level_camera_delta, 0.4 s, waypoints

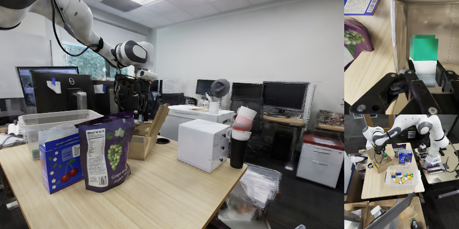R -149 177 738, -7 95 -31, 15 32 94, 33. Camera 351, 1 21 98, 100 -4 0

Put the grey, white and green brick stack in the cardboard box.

R511510510501499498467
